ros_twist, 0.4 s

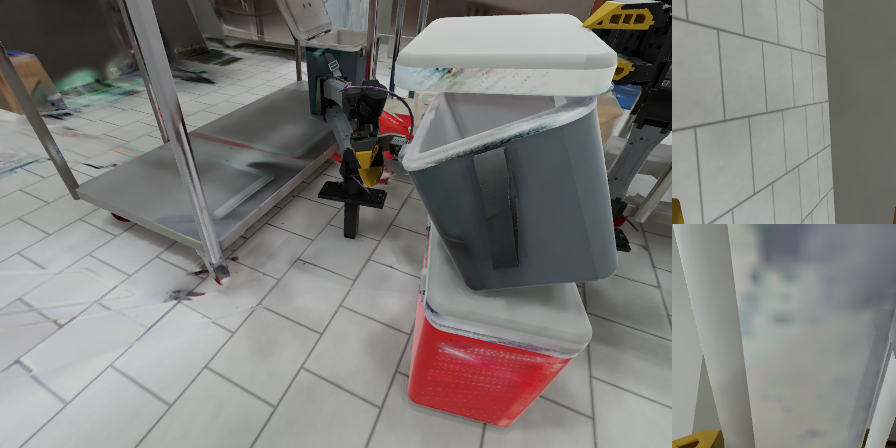R -332 -44 687, -16 98 -8, 0 -8 -100, 34. L -215 247 380, -91 -23 -35, -39 13 91, 61. Camera -887 128 776, 75 22 -62, 28 -96 1

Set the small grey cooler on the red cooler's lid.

right_twist: {linear: {x: 0.005, y: -0.122, z: -0.044}, angular: {x: 0.06, y: -0.01, z: 0.00}}
right_gripper: {position: 0.000}
left_twist: {linear: {x: 0.000, y: 0.000, z: 0.000}, angular: {x: 0.00, y: 0.00, z: 0.00}}
left_gripper: {position: 0.062}
